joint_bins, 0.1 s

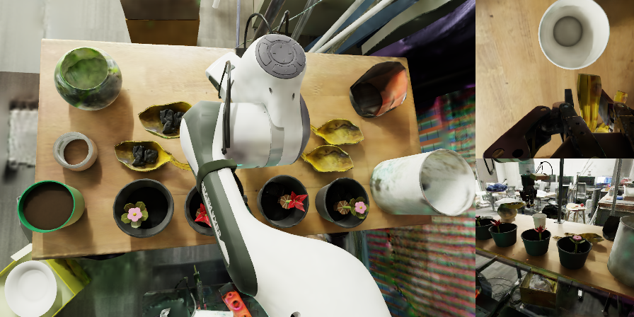R joints 20 18 -14 -100 5 119 -83, 640 87 175, 2 1 -100, -100 6 -2, 27. Camera 444 211 842, 16 -21 -97, -2 -98 21

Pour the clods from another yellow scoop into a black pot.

124 126 128 125 127 129 115 1
